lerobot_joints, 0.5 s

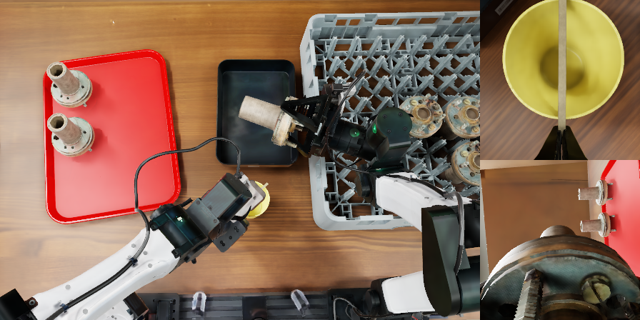R joints 5 94 33 59 -63 89, 340 -64 213, 36 93 -2, -5 -1 -100, 93. L joints -47 73 39 -32 0 1, 182 41 90, 26 -31 -91, -76 -65 0, 4. Camera 42 30 909, 30 -1 -95, -3 -100 0
{"right_j1.pos": 4.9, "right_j2.pos": 94.4, "right_j3.pos": 32.5, "right_j4.pos": 59.0, "right_j5.pos": -62.9, "right_j6.pos": 88.6, "right_grip.pos": 98, "left_j1.pos": -46.7, "left_j2.pos": 72.7, "left_j3.pos": 39.0, "left_j4.pos": -32.4, "left_j5.pos": 0.1, "left_j6.pos": 1.0, "left_grip.pos": 4}

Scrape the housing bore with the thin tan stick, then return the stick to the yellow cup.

{"right_j1.pos": 4.9, "right_j2.pos": 94.4, "right_j3.pos": 32.5, "right_j4.pos": 59.0, "right_j5.pos": -62.9, "right_j6.pos": 88.6, "right_grip.pos": 55, "left_j1.pos": -44.2, "left_j2.pos": 64.4, "left_j3.pos": 40.0, "left_j4.pos": -35.4, "left_j5.pos": 1.7, "left_j6.pos": 4.6, "left_grip.pos": 0}
